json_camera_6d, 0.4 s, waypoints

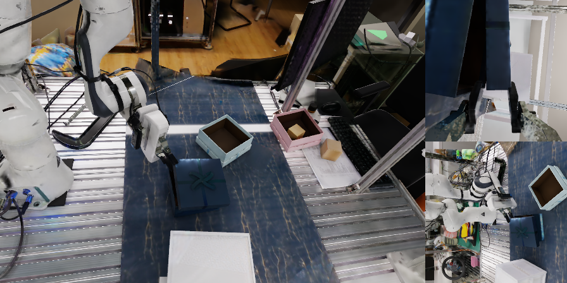R -121 68 803, 59 74 -31, 32 -57 -76, 28. Camera 773, 15 -65 -74
{"arm": {"position": [-0.121, 0.068, 0.803], "rotation": [0.742, -0.352, 0.571, 0.315, -0.568, -0.760], "gripper": 0.028}}

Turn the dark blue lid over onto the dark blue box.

{"arm": {"position": [-0.122, 0.058, 0.810], "rotation": [0.737, -0.368, 0.566, 0.302, -0.569, -0.764], "gripper": 0.022}}
